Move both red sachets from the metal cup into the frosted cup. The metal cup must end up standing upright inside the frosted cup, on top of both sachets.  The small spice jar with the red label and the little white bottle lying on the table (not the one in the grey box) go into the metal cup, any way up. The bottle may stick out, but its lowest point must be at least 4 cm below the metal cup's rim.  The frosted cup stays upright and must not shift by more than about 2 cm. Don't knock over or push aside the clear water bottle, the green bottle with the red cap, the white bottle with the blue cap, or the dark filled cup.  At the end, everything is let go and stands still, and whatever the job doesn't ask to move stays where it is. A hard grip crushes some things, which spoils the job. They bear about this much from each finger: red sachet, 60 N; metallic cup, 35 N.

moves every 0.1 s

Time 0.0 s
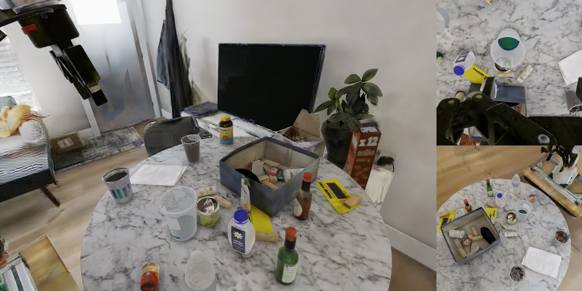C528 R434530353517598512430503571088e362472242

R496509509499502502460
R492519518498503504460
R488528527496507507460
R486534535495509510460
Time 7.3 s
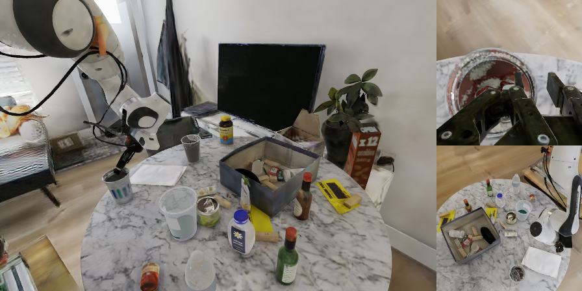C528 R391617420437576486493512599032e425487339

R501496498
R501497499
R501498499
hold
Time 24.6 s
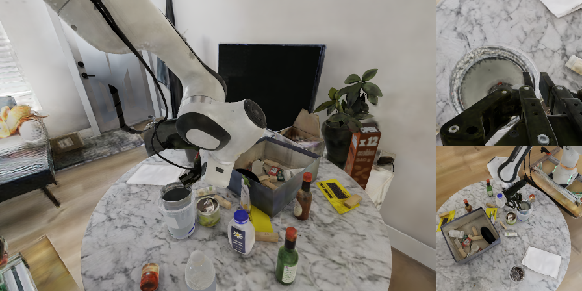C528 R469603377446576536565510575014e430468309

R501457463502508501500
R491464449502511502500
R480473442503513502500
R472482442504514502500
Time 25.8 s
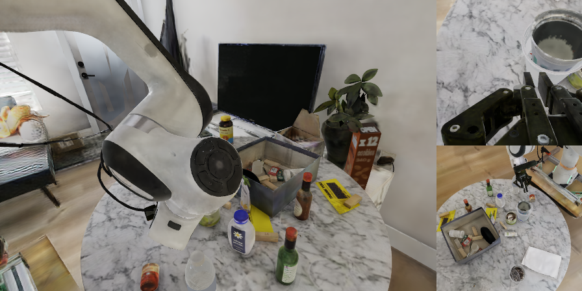C528 R461597343460572556585507552013e414457287

R483500468505511498500
R483502468506511498500
R483504468506512498500
R482508463506514498500
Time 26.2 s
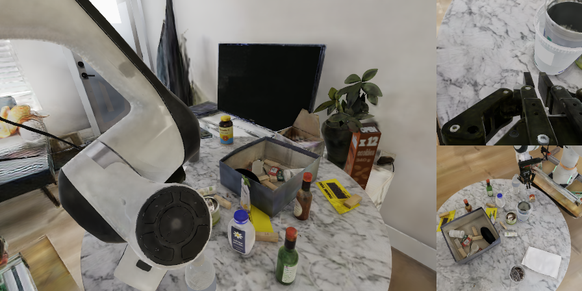C528 R457600332467570563591505542013e411456282

R485505471505511498500
R485506471506511498500
R485508470506512498500
R484512465506513498500
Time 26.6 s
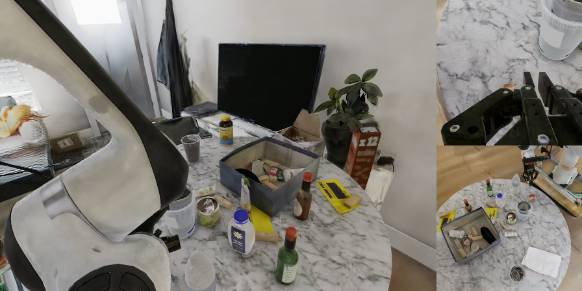C528 R453604322474568569595504532013e411456280

R487509473505511498500
R489519478504509498500
R492528483504507498500
R492537483503506499500
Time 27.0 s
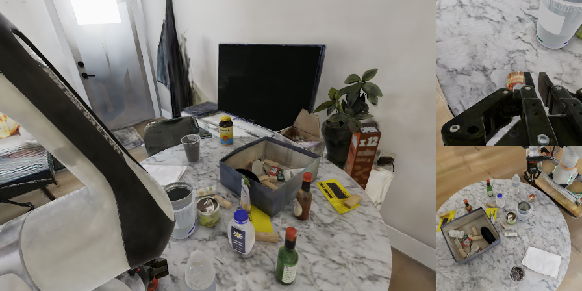C528 R451608316483566573597500523013e414457279

R492533484502504500500
R495532489
R501527494
R505524498
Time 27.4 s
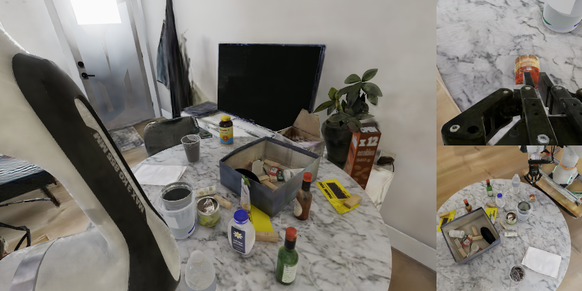C528 R448618312485566574598500520013e427461284

R505521500
R505519501
R504515502
R504513502
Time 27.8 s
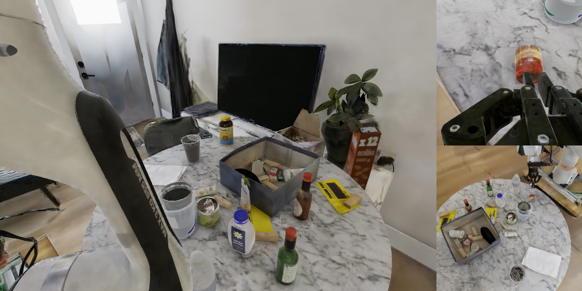C528 R448623312484566573598501521013e435465288

R504511502
R504510502
R504510502
R504507502
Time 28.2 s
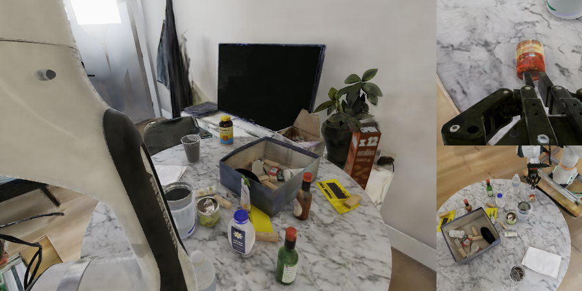C528 R448626312483566573598501521013e440468291

R504504502
R505501502
R505499502
R504498501
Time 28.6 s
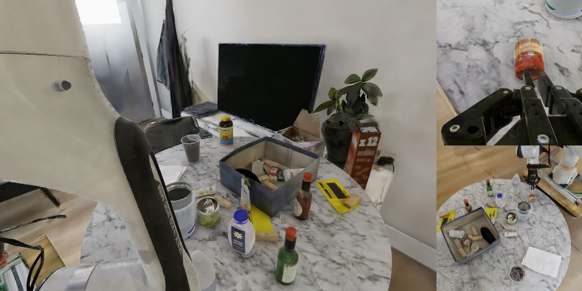C528 R449627312484565574598501521013e442470291

R502499500
hold
hold
hold
